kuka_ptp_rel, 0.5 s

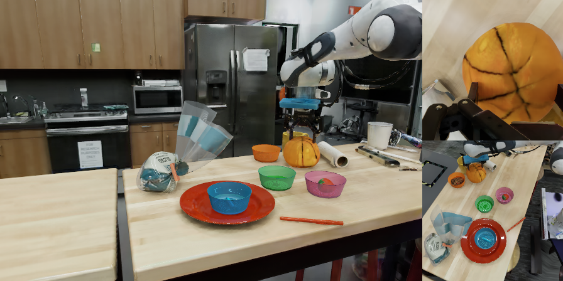R joints -15 21 -10 -93 3 114 47, 605 -272 93, -2 0 -100, 96 29 -1, 88. Camera -63 645 373, 79 -57 -24, -59 -81 -1

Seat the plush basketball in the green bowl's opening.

PTP_REL {A1 2.37, A2 -3.55, A3 0.55, A4 -5.49, A5 -0.82, A6 2.20, A7 -1.71}
GRIP(87.8)
